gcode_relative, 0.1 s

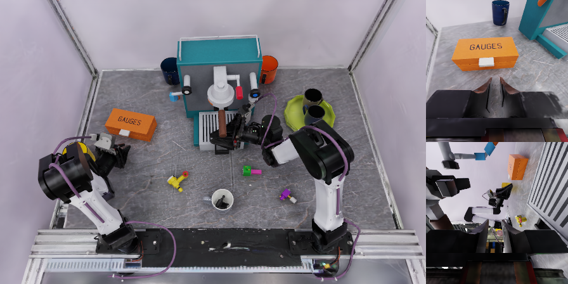R 316 30 140, 24 97 0, -1 0 -100, 32. L 333 362 45, 93 -32 -18, -32 -95 1, 17. Camera -162 11 952, 49 3 -87, 1 -100 -2

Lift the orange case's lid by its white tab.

T1 G91 G1 X-0.1 Y0.0 Z-0.3 A0.0 B0.0 C0.0 S32.4
T2 G91 G1 X1.3 Y1.3 Z-0.5 A-0.1 B0.0 C0.3 S15.6
